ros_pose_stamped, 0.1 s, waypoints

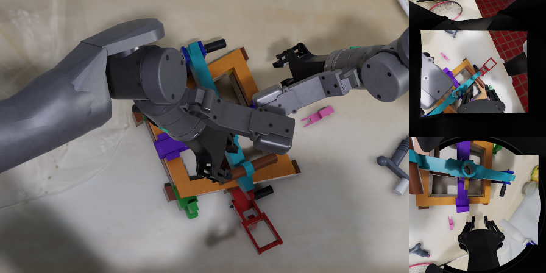R 474 -69 128, 30 25 -92, 77 51 39, 28. L 312 36 162, -20 -56 -80, -97 24 7, 35. Camera 178 198 848, 24 -18 -96, 1 -98 18
right_pose: {position: {x: 0.4740, y: -0.0686, z: 0.1280}, orientation: {x: 0.458, y: 0.866, z: 0.183, w: 0.077}}
right_gripper: {position: 0.0281}
left_pose: {position: {x: 0.3117, y: 0.0363, z: 0.1624}, orientation: {x: 0.595, y: -0.740, z: 0.166, w: 0.265}}
left_gripper: {position: 0.0354}

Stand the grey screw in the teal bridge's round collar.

right_pose: {position: {x: 0.4624, y: -0.0923, z: 0.1212}, orientation: {x: 0.451, y: 0.873, z: 0.168, w: 0.077}}
right_gripper: {position: 0.0294}
left_pose: {position: {x: 0.3096, y: 0.0378, z: 0.1615}, orientation: {x: 0.611, y: -0.716, z: 0.178, w: 0.287}}
left_gripper: {position: 0.0361}
